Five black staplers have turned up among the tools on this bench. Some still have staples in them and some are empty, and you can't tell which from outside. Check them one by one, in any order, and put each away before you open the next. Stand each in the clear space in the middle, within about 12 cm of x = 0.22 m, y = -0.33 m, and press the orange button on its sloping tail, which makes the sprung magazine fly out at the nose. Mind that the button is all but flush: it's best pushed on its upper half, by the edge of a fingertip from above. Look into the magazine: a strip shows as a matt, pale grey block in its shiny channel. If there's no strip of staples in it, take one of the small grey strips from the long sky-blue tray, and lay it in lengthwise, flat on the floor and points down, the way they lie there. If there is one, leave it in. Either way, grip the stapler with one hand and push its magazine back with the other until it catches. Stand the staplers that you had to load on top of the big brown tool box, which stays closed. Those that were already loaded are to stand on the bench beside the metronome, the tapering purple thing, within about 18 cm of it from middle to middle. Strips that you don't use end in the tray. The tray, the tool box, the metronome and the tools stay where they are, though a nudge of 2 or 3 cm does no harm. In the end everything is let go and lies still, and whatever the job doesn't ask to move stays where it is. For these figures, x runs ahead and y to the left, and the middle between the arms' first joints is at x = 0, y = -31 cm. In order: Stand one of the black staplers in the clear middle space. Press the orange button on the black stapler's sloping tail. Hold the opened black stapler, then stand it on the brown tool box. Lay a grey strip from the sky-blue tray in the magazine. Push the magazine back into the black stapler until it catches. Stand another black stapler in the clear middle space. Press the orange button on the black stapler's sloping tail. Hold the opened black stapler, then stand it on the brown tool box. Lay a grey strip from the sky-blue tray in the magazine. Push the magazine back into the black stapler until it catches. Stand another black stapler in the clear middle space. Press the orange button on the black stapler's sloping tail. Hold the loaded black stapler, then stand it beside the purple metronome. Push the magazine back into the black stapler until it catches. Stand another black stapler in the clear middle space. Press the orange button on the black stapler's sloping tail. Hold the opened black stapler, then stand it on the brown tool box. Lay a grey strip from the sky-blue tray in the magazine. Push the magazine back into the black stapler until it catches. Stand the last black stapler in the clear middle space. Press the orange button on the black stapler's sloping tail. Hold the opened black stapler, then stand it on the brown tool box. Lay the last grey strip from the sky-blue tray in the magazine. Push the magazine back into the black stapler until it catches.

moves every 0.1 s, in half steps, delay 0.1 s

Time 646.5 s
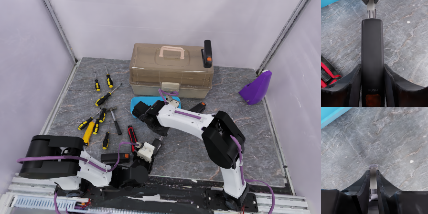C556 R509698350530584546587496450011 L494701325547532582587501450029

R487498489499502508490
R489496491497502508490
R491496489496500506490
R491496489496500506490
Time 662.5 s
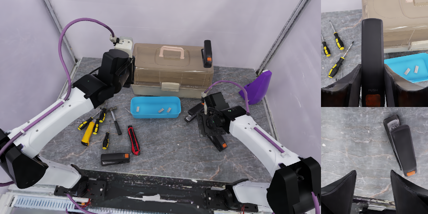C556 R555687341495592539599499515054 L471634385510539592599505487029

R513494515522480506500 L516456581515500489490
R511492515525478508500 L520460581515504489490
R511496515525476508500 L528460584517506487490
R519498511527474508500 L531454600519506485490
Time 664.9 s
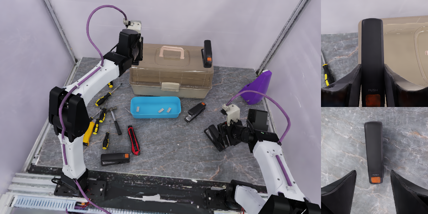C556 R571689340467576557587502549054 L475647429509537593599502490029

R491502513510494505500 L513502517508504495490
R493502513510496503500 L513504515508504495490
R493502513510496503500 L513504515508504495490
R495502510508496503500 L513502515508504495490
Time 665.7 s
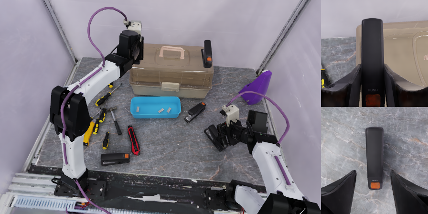C556 R570689341464572559586501551054 L476648431511533594599501489029

hold
hold
hold
hold
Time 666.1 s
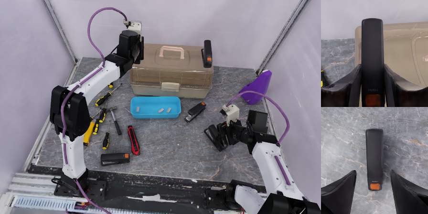C556 R570689342463572560586501551054 L476647431511532594599500488029

R502512500 L500502498498500500532
R502522502 L500502498498500500532
R502532506 L500502498498500500530
R502538506
R501536510 L495482486
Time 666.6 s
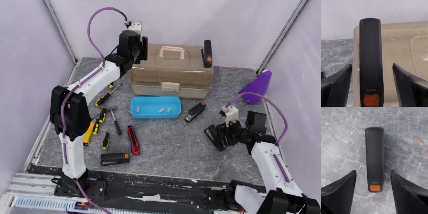C556 R570692341463572559586502551054 L477648431513533594599500487060

R501534512 L494464474
R501528512 L493444462
R501524512 L493424454
R501518510 L489404453506496498500
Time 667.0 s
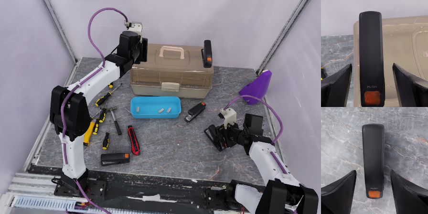C556 R570697342463572558586503551054 L476650430512537592599501487060

R501514508 L491390455510496495500
R498512506 L495394462512496495500
R498512504 L500404466512498495500
R498514504 L500416470510498495500
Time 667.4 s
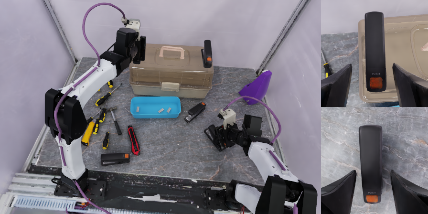C556 R570699343463572559586501551054 L475644426511537592599502487060

R498516502 L500422470508498495500
R498516500 L500420470510496495500
R498516500 L500414470512496495500
R498514500 L500412470512496495500
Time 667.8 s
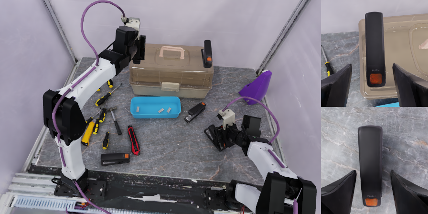C556 R570701344463571559586501552054 L474642424511538592599502487060

R498514502 L500412472512498493500
R500510502 L498418474512498493500
R500508500 L498426476512498493500
R500506498 L499430478512498493500
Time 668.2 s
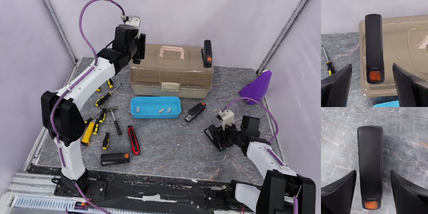C556 R570702344463571560585501552054 L474639423511538592599502487060

R500506498 L501434480510498493500
R500506498 L501436480510498495500
R500506498 L501436480510498495500
R502504498 L501438484512498495500
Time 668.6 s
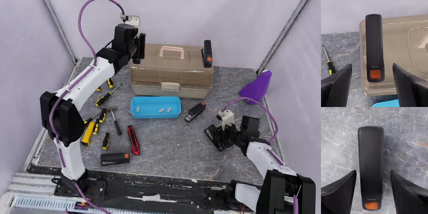C556 R570702344463571560585501552054 L474638422511538592599502487060

R502504498 L499450488510496495500
L498476496506496496500
L498504502
L500522506
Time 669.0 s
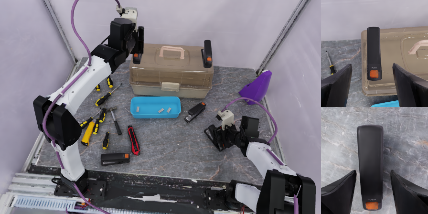C556 R570702344464572559586501551054 L474628420511531594599500488060

L502522506
L502522506
L502522506
L502522506
L502522506
L502522506
L502520506
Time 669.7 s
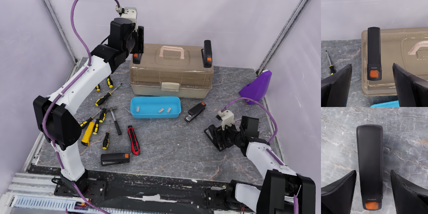C556 R570702344464572559586501551054 L474628420511531594599500489060

L502516504
L502508502
hold
L500496500
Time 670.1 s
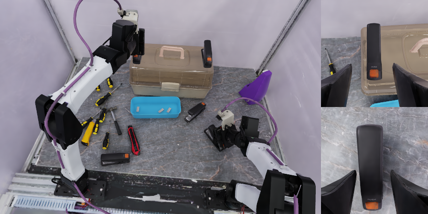C556 R570702344464572559586501551054 L474631420511533594599501489060

L500494500
L500496500
L500494500
L500496500
L500496500
L500496500
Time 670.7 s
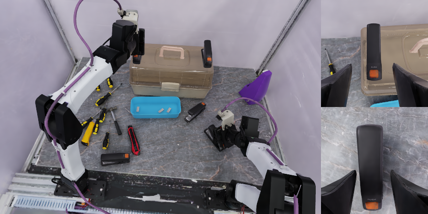C556 R570702344464572559586501551054 L475631420511533594599500489060

L500496500
hold
R500500500500498500460 L497510478498510500500
R500500500500498500460 L493524458498518500500
R500500500500498500460 L489536433498526502500
R500500500500500500472 L490514418504532500500
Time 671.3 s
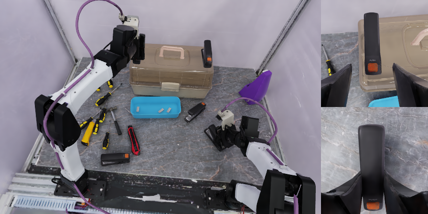C556 R570702344464572559586501551029 L475639417514538592599501485060

R500500500500500500472 L492476442512526495500
R500500500500500500472 L490470447514528495500
L492486446512530495500
L490506447506528500500
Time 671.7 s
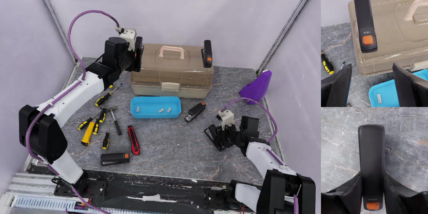C556 R570702344464572559586501551029 L474642406525538589596499473060

R500478500 L492512440506530500500
R500456500 L494508438508532499500
R500450500 L492506444508528499500
R484428503502498500490 L494504442508530499500
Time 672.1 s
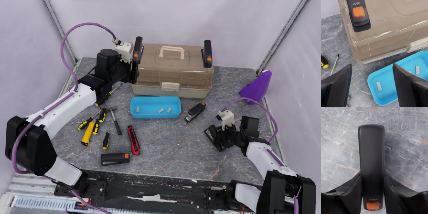C556 R569702343464573558586503551029 L472649396536540584592499461060

R468412508506494498490 L496502442508532499500
R463408511508494497490 L494510442506530500500
R444424508508496499490 L494514440506530502500
R434452502504498502490 L496514442506532500500
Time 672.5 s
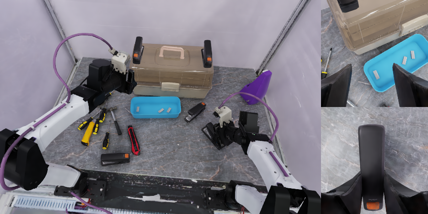C556 R564693342461573556583501556029 L470653387546540579587498450060

R420470499502498502490 L496518440506532502500
R418474502502500502490 L496520438506532502500
R420472509506504502490 L498520436506532502500
R421470517510504503490 L498520436506534502500
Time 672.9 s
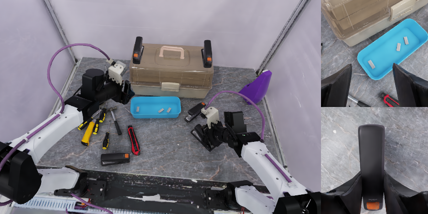C556 R551692338457575550577503563029 L469658378556540573580498440060

R418468526512506503490 L496522436506534502500
R414464530514506505490 L496524434504534502500
R412460534517506507490 L498526434504534502500
R407450540519506509490 L497528432504534502500
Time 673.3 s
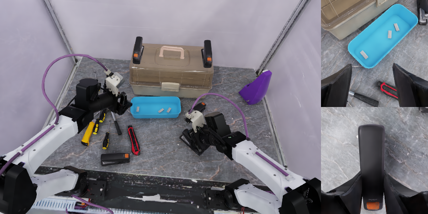C556 R538695334456578544573503568029 L468663369565540565572498430060

R403446545521506511490 L495534428502534502500
R399446543521504513490 L495538426500534502500
R395448541521504513490 L495540424498534502500
R394450537519504515490 L497542422496536504500
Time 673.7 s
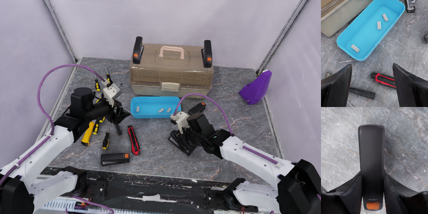C556 R525695334454579541569502572029 L466667360572538557562500422060

R392450537519502515490 L497546422494536504500
R404468539519504517490 L497546422494534504500
R420484539517506517490 L495544426494532502500
R434494539517508515490 L495540430494528502500
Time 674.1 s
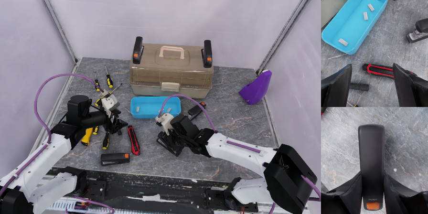C556 R512697333452579539565501576029 L465672351578539548552501414060

R444494538517508515490 L498532440494526502500
R452482537517508517490 L501526452492522501500
R462480535517508517490 L499526456492520501500
R474484532515510515490 L499526456492518501500
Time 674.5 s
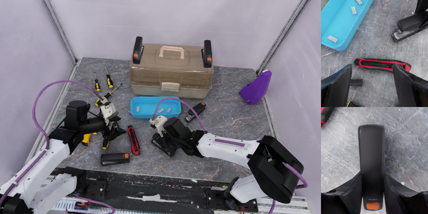C556 R507701334451578540564501576029 L465676345582540541544502410060

R480492525513508511490 L499526456492516501500
R484496523511508511490 L499522458492516501500
R485496521511508509490 L499520460492514501500
R489500519509508507490 L497522462490514499500
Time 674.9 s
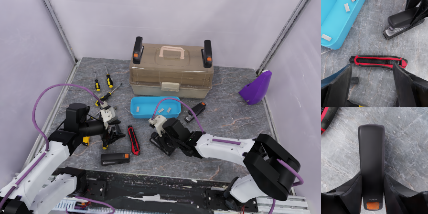C556 R505702335449575542565501576029 L464678342583541537540503408060

R491504517507508508490 L497522460490514499500
R491500517506508506490 L498518464490512499500
R495500512504508506490 L502514468492510499500
R499500510504508504490 L502510472492510499500
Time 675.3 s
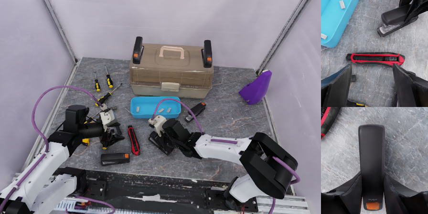C556 R504703337448573544565501576029 L464679340584541535537503407060

R501502508502508502490 L502510476492508499500
R502502506502508502490 L502510476490508499500
R502502506502508500490 L502510478490508497500
R504502506502506500490 L503508480492506499500
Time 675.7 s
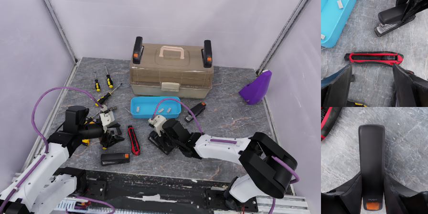C556 R503703337447572545565501576029 L464680339585542533536502407060

R504502504 L501506486494504498500
R504502504 L501506492
R504502502 L500502496
R504502502
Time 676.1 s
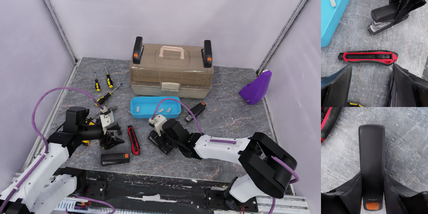C556 R503703338448572546567501574029 L464680337586542530533499406060

R504502502
R504502500
R504502500
R504502500500500498532 L500504502500500500460
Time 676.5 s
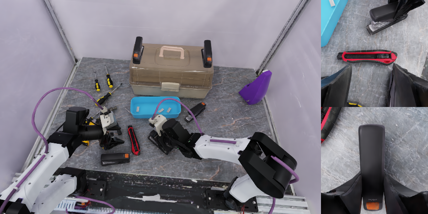C556 R503703338448572546567501574029 L464681337586542530533499406060

R504502500500500498532 L498508502500500500460
R504502500500500498530 L498512502500500500460
L498512504502500500478
R505468490 L500510504504500500484
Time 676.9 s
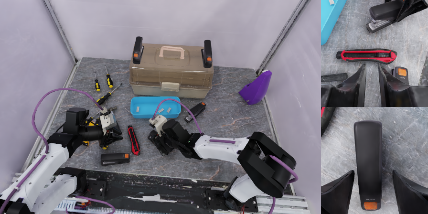C556 R504704338450572547568499573060 L464682336586542530534498406009

R515444481 L503508508
R524426472505498508500 L501504510508500499500
R524418472509498513500 L501502512508500499500
R524434472509498513500 L501500512508500499500
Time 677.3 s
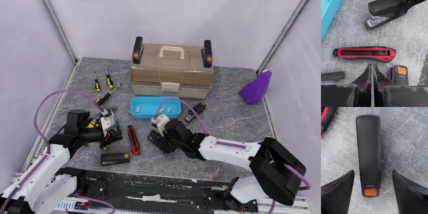C556 R507698336449571548568499573060 L464684335586543529533497406000

R518464475502498506500 L501500510508500499500
R516484475507498512500 L501500510508500497500
R516492475513498517500 L501500510506500498500
R514490475518498523500 L501500512506500498500
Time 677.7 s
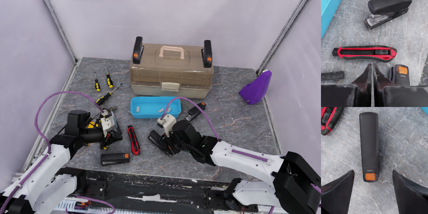C556 R511693332446568550568499573060 L463686335585543529534497406000

R497472490520498527500 L503496512508500499500
R484458503524498530500 L503498510508500499500
R482460503524498530500 L503498508508500499500
R488466499524498528500 L503498508506500500500
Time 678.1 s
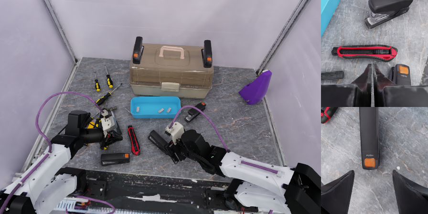C556 R515695328443562554568499573060 L463687336586543529534496406000

R490464497524498528500 L503498510506500500500
R486460501522498529500 L503498510506500500500
R482460505518498523500 L503498510506500500500
R481460509513498519500 L503496508506500500500
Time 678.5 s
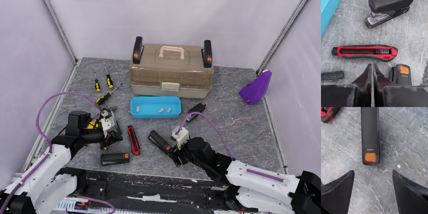C556 R517695326438553558568499574060 L463687336586543529534497406000

R479464509511498515500 L503494508506500500500
R482468507509498513500 L503494508506500500500
R484472505507498512500 L503496508
R486476503505498510500 L501496508
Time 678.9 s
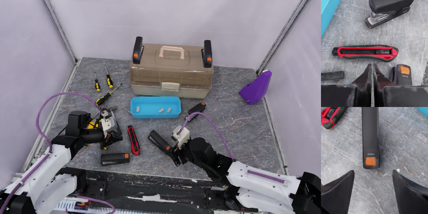C556 R516693327436549559568499573060 L463687336586542530534497406000

R490484501505498508500 L500498506
R492490501 L500498504
R496496498
hold
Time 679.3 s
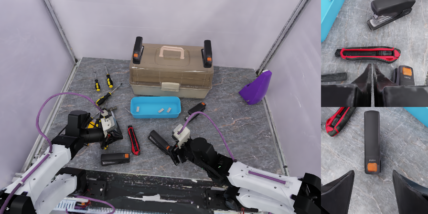C556 R514690328434545560567499574060 L464686337586541531534499406000

R500504498
R500504498
R502504498
R502504498
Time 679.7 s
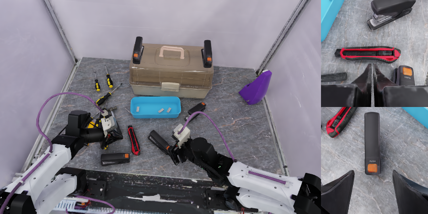C556 R514690328434544561568500574060 L464687337586542530534499406000

R502504498
R502504498
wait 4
R500502500498500498460
R500500500498500498460
R489506509498500498460
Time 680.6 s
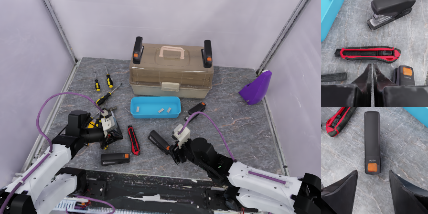C556 R514690328434545561568500574035 L464687337586542530534499406000

R475512520498500498478
R473518522500500500483
R472506524504500506500
R473488522509500511500
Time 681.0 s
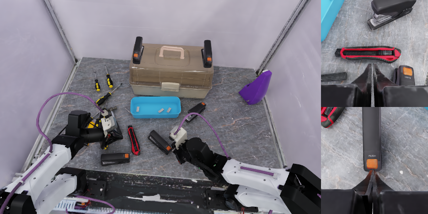C556 R514697328437552558568499574000 L463687337586542530534499406000

R475486520511500513500
R487500511509500509500
R496514502507500508500
R506520496504500506500
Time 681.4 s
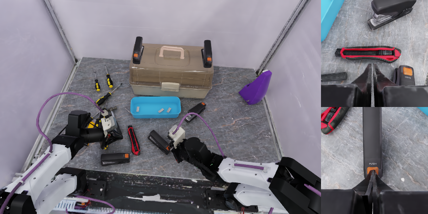C556 R512698330435548559568500574000 L463687337586542531534499406000

R511528491
R511526491
R511526491
R511526491495500492500
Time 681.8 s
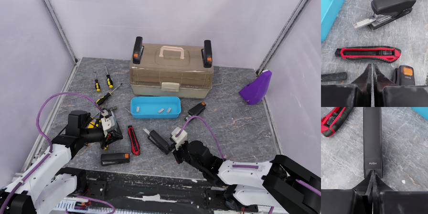C556 R512698330433542561568500574000 L463687337586542531534499406000

R511526491493500492500
R511526491493500492500
R511526491493500492500
R513502489493500492500
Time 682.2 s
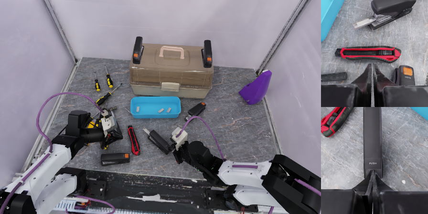C556 R512698329433541561568500574000 L463687337586542531534499406000

R515478487493500490500
R517454485493500490500
R509428491
R496432502
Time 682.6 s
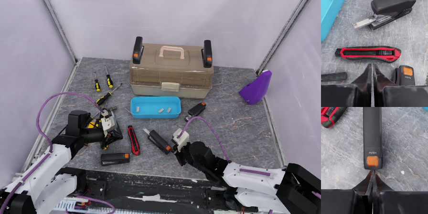C556 R515697327435546560567500574000 L463687337586542531534499406000

R494454504
R496478504
R492478507
R487468511507500508500
